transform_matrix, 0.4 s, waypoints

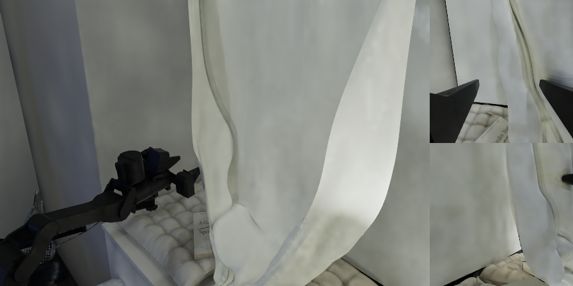R 603 271 349, 95 30 7, 30 -95 1, 86. Camera 215 -614 864, 43 80 -42, 88 -47 0
matrix: -0.066 0.297 0.953 0.603 -0.010 -0.955 0.297 0.271 0.998 0.010 0.067 0.349; gripper: 0.086

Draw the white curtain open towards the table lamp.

matrix: -0.080 0.261 0.962 0.611 -0.015 -0.965 0.261 0.243 0.997 0.006 0.081 0.349
